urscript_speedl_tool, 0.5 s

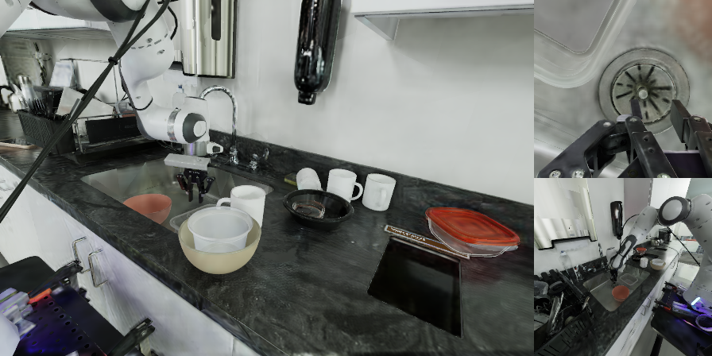R -221 428 849, -1 100 -2, -99 -1 16, 31. Camera 490, 3 36 93, 100 -8 0

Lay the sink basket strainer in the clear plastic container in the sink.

speedl(in_tool([0.000, 0.000, 0.060, 0.00, 0.00, 0.00]), a=5)
rq_move(165)
